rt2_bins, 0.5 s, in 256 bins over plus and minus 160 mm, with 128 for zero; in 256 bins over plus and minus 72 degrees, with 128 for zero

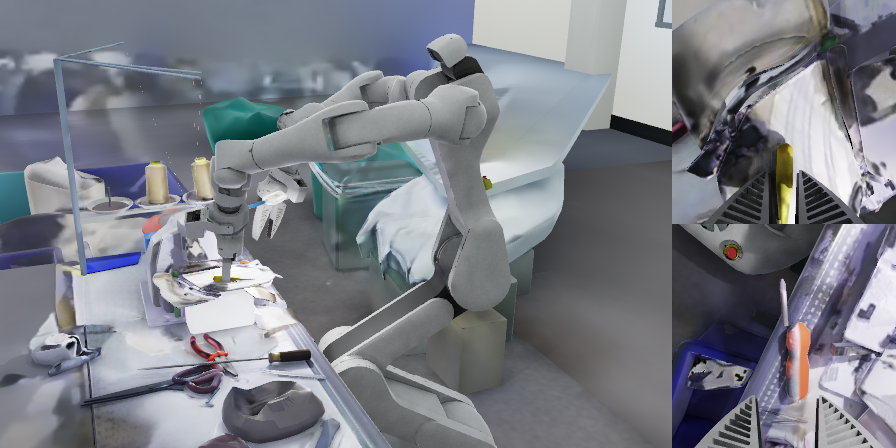R 281 -313 119, 30 -8 -95, 75 64 18, 46. L 385 37 151, 7 -45 -89, -3 -89 45, 20. Base. Camera 340 1676 871, -13 -93 -34, -99 14 0

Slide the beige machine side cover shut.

0 128 128 128 128 128 128 157 124 139 138 126 128 127 213 128 128 128
